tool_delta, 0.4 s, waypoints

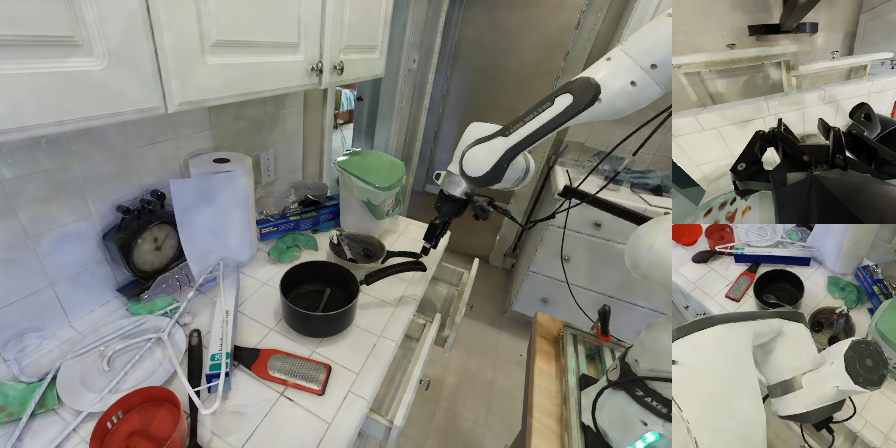R 287 493 730, -22 97 -10, -57 -21 -79, 62. Camera 585, 3 51 86, 100 -7 0

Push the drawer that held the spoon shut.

R643504555486507492499
